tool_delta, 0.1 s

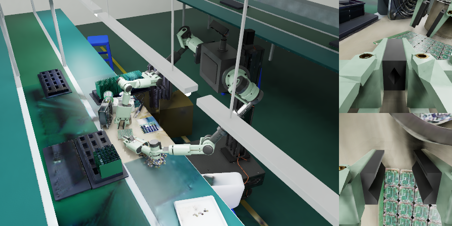R -341 1262 1673, -23 97 5, 95 22 23, 27. L -296 1256 1538, -66 20 72, 71 -15 69, 0. Camera 1282, 0 56 83, 100 0 0

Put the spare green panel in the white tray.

R497499501500499501499 L507502500499501483500
